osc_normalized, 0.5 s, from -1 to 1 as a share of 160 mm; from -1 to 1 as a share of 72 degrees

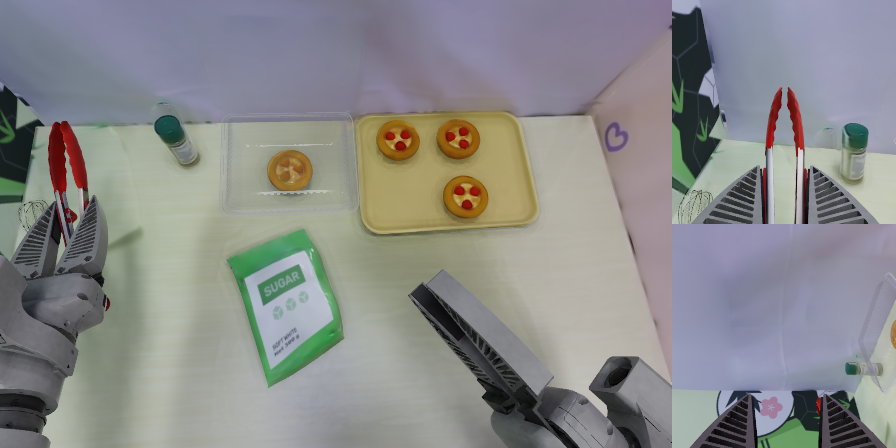R 403 -56 265, 79 61 0, 0 0 -100, 53. L 547 341 131, 89 11 -44, 13 -99 1, 36. Camera 361 58 625, 30 -7 -95, -6 -100 6

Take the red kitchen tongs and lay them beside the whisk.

[0.000, 0.000, 0.000, 0.000, 0.000, 0.000, 0.09, 0.106, 0.058, -0.317, 0.003, 0.009, 0.002, 1.00]
